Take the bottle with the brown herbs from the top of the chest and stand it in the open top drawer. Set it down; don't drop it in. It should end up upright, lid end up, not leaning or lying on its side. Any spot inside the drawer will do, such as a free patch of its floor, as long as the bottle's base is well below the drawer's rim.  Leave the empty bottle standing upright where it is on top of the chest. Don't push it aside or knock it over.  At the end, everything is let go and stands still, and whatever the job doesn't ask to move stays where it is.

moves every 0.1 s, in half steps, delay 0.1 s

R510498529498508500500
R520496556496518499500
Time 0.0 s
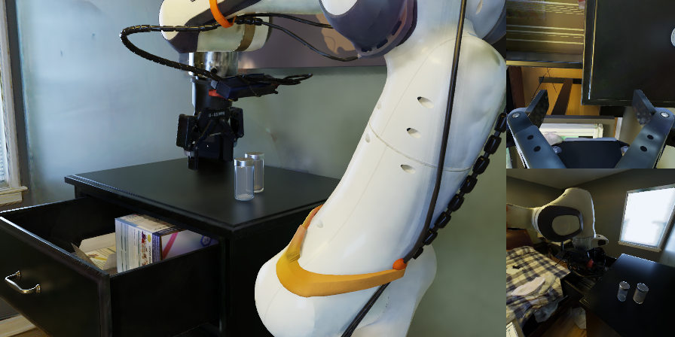C512 R478553501496600509567496574089e540483391

R520494556496518499500
R522492574496518499500
R523488582494520499500
R525484589494522499500
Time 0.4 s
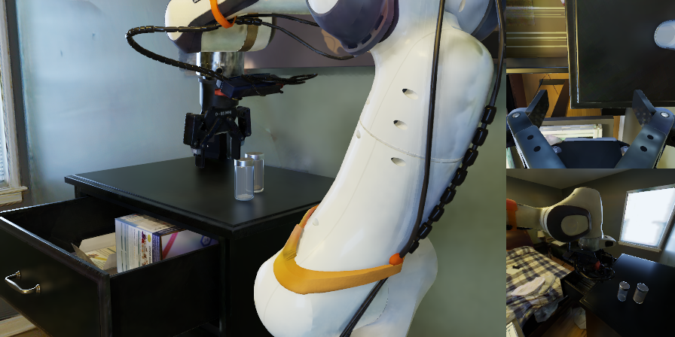C512 R482553509497600509572496569089e537483396

R527482595492522499500
R526482599492524499500
R526484599492524501500
R524484600492524501500
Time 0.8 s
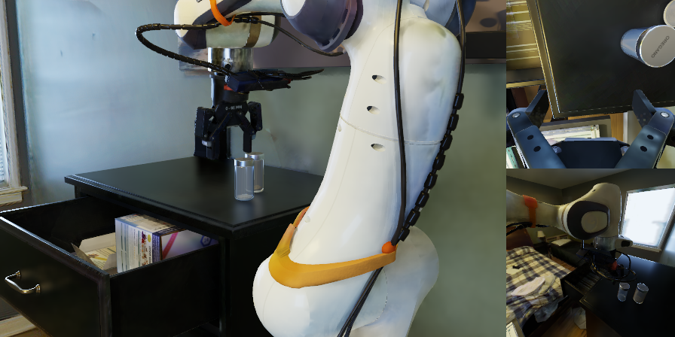C512 R488551524498600507580497560089e530483406

R524484602492522499500
R524484600492522499500
R524486602492522499500
R524488602492522501500
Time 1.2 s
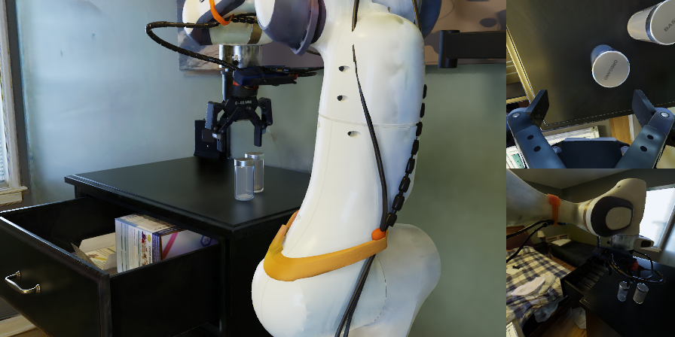C512 R492550536499600506585498553089e524484416

R524488598492522501500
R517490576492516501500
R511494567494514499500
R508496557494512499500
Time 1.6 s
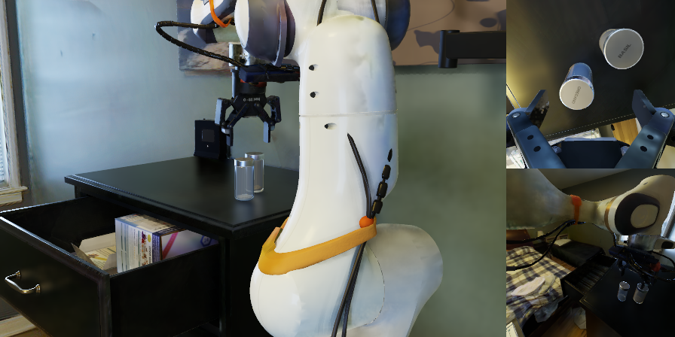C512 R497550548500600503589499545089e519488428

R507496552496512501500
R506496546496512501500
R507496539496510503500
R504494532496508503500
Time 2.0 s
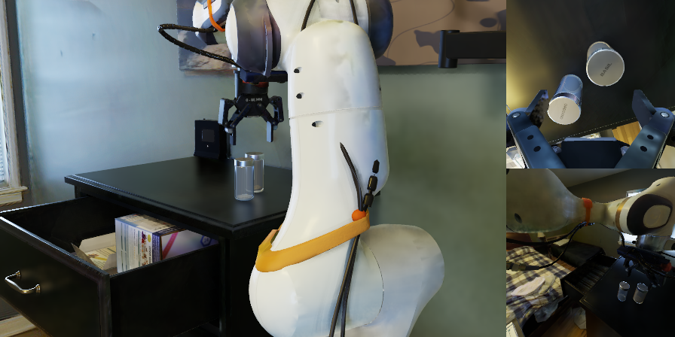C512 R498550553501600502591498542089e516491433

R504494528496508503500
R504494526496508503500
R503496524496508501500
R503496524496508501500
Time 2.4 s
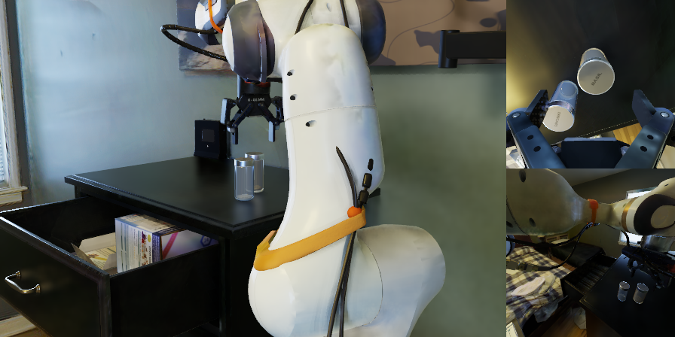C512 R499551557501600501592499540089e515493437

R501496518498506502500
R498494512
R497494508
R497492505
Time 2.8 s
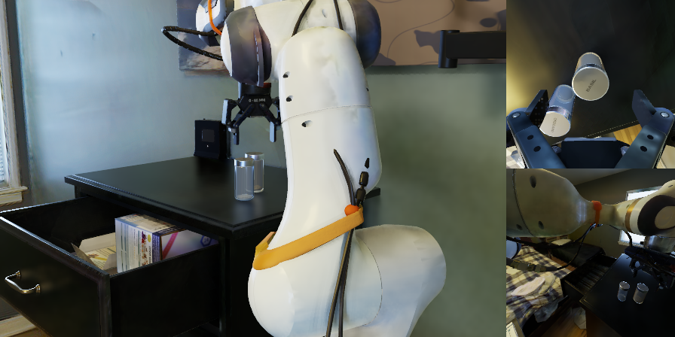C512 R499551558501600501592499539089e515494439

R499492504
R498494502
hold
hold
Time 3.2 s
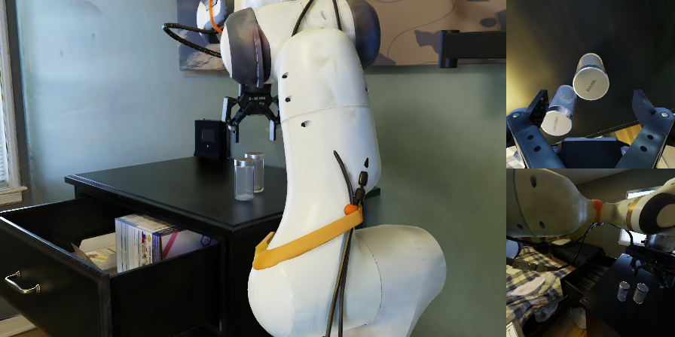C512 R499550558500600501593500538089e515494440

hold
hold
hold
hold
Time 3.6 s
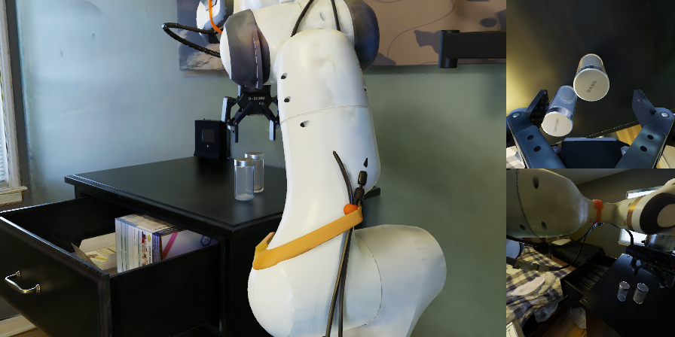C512 R499550559500600500593500537089e514495440

hold
R502530500
R504560499
R504570499
R502584500
R500588498
R497574496502498500491
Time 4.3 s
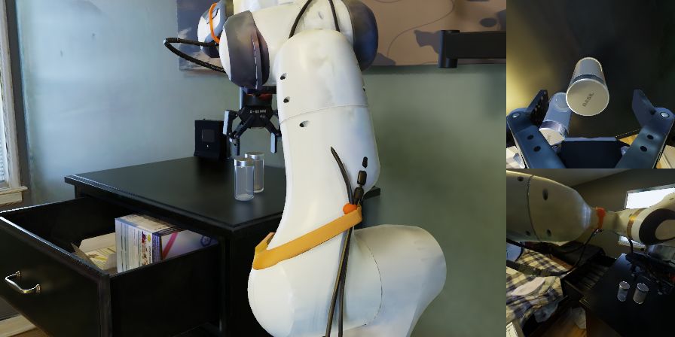C512 R500561559500600499593500536089e514495441

R493562495502498502491
R491536493504496501460
R491520495504496501460
R491508493504496501460
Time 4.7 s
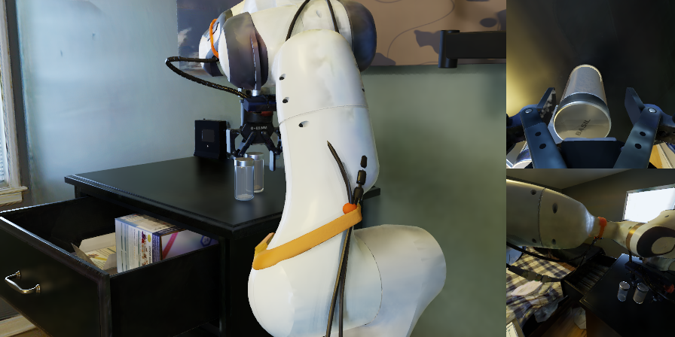C512 R501568559501600498593500536061e514495441

R491502493504496501460
R491502493504496501460
R493502493504496501460
R493500493504496501460
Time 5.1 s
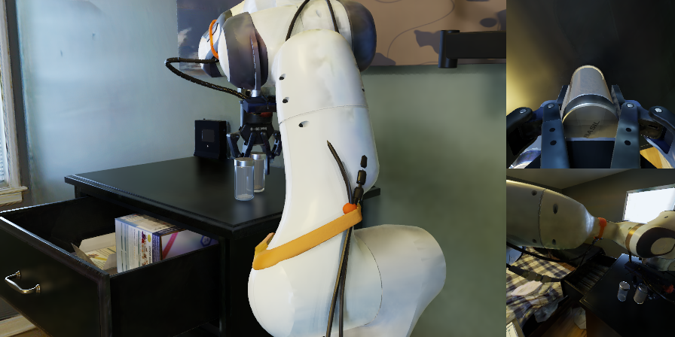C512 R500568559501600498593500536048e514495441

R493498493504496501460
R493478493
R497458490
R499414492
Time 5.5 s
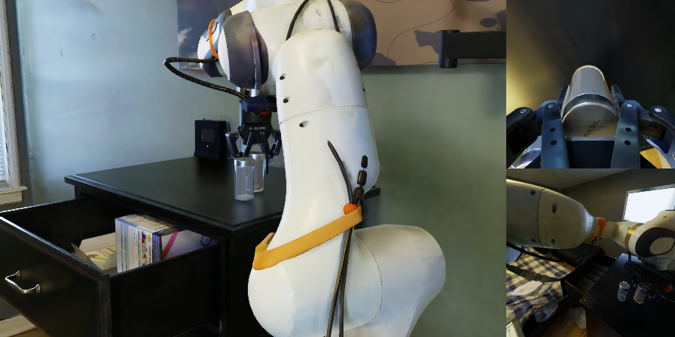C512 R499566559500600500593500536045e514495441

R501376492500498500460
R501346494500498500460
R506334497500498498460
R506380501
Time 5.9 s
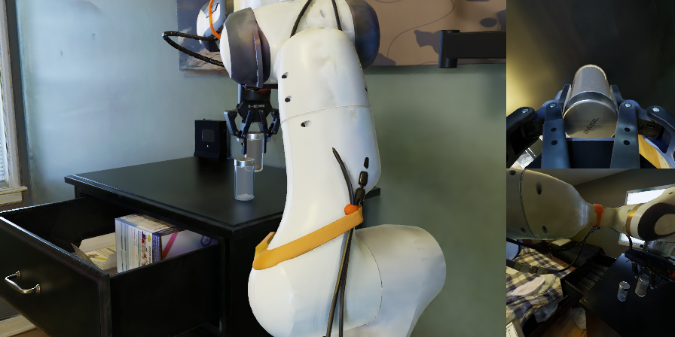C512 R499548558499600500593501537045e515494440

R505432505
R504480512
R502504514
R502508514
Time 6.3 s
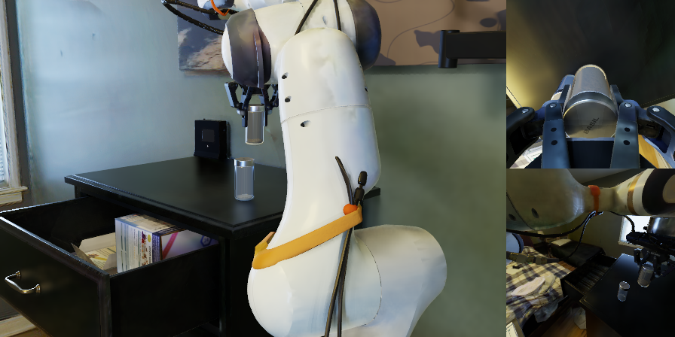C512 R499539557500600501593500538045e515495441

R503504510
R503498508
R503492504
R500492500
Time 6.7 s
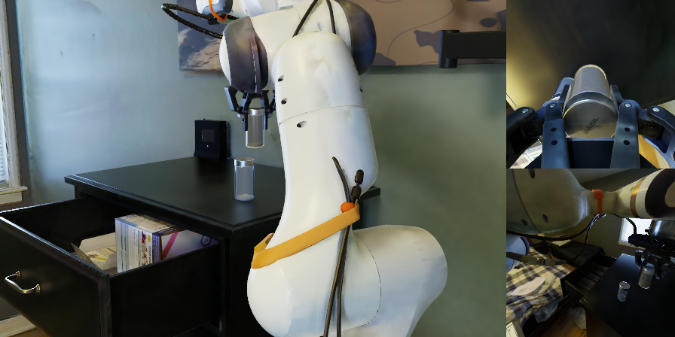C512 R499540559501600500593500537045e514497443

R500494498
hold
hold
hold
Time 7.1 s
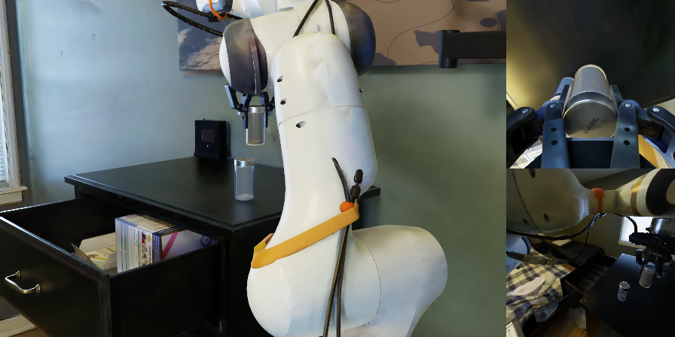C512 R499539559501600500593499538045e514497444

hold
hold
hold
hold
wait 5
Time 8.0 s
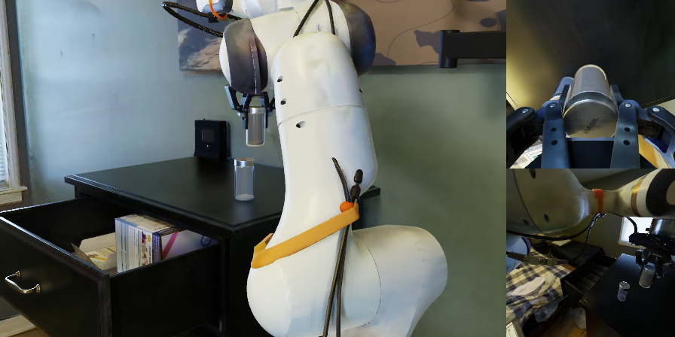C512 R499540559501600499593500538045e514497443

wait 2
R480490485502510502490
R459484469502518502490
R439482452502522500490
R423482442502524500490
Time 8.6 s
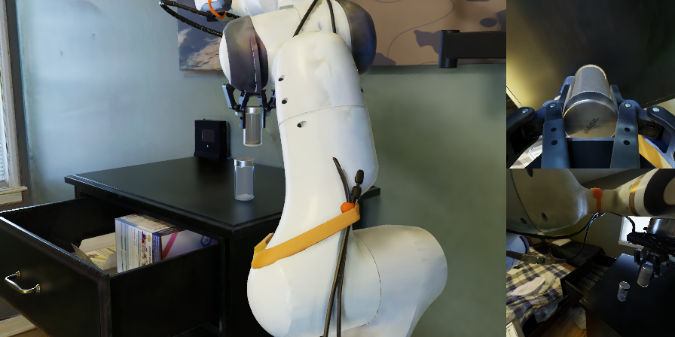C512 R495539556499600499594501534045e514496441

R420486436502524498490
R451494454501518496490
R455502456503520494490
R455510456503522494490
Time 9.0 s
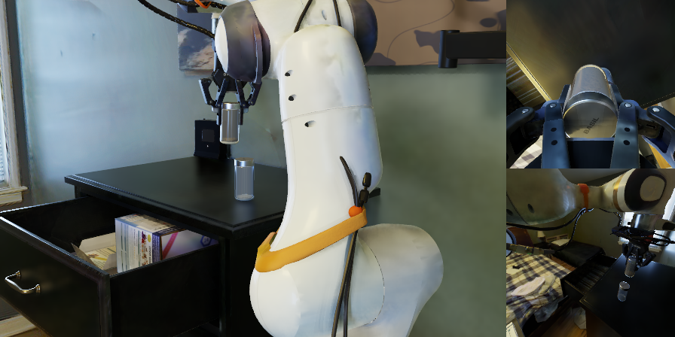C512 R484536548498600498596503526045e513492435

R444514447503524494490
R458510459503518495490
R456514458505518495490
R455518456505520495490
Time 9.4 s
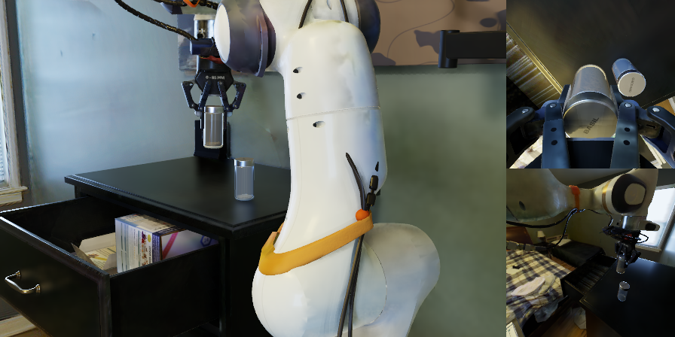C512 R475538541498600498598503519045e513490430

R446524449503522494490
R460518461503518494490
R458522461505518493490
R458528461505520495490
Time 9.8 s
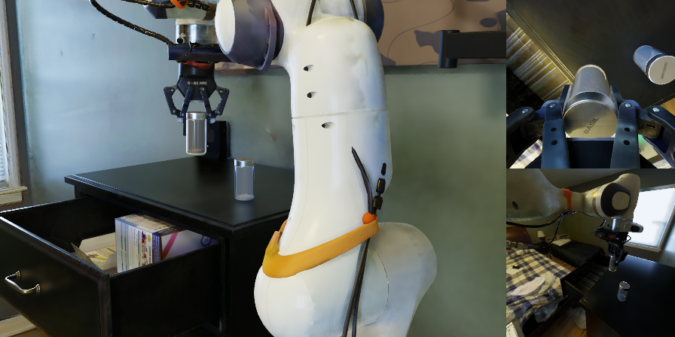C512 R465542533498600498599502511045e513488425

R449534455505522495490
R465526465505518495490
R463530465505518495490
R463534465505520495490
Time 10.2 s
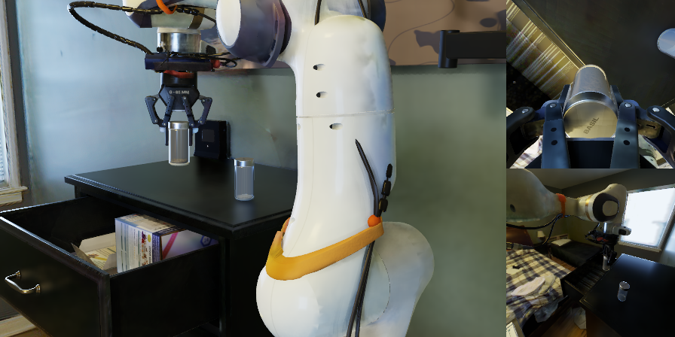C512 R457546527498600498600502504045e514487422

R454542460505524495490
R468532470505518495490
R466538470505518495490
R465542468505520495490
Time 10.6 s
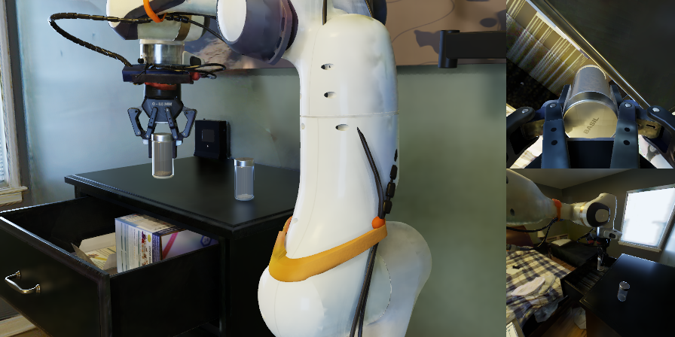C512 R449552521498600497600502496045e514486420

R459550465505524495490
R470538474505518495490
R468542474505518495490
R468548476507520495490
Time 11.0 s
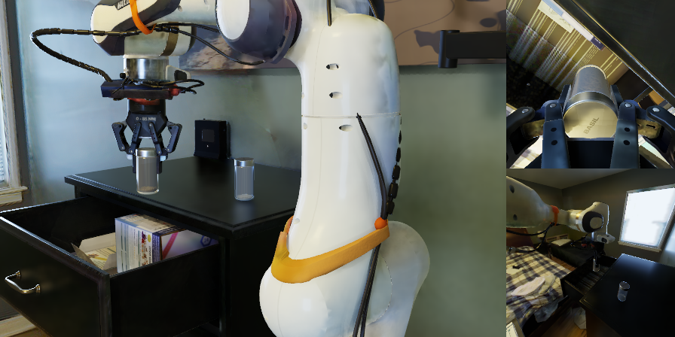C512 R443559515498600497599501490045e513486419

R462556471507522495490
R473542480505518495490
R473548480505518495490
R473554482506520497490
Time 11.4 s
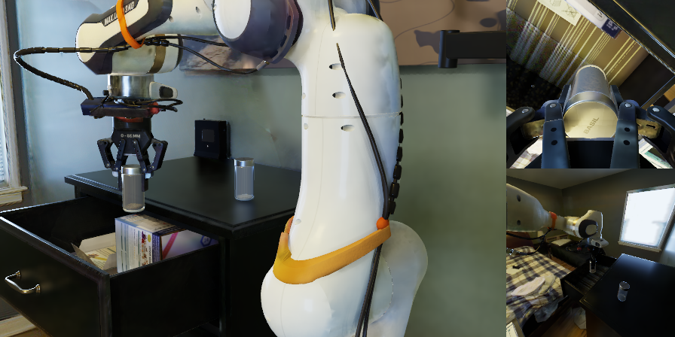C512 R437567510499600497598501481045e512486418

R467566480506522497490
R476552487505518495490
R474558487505518495490
R473564492505520495490
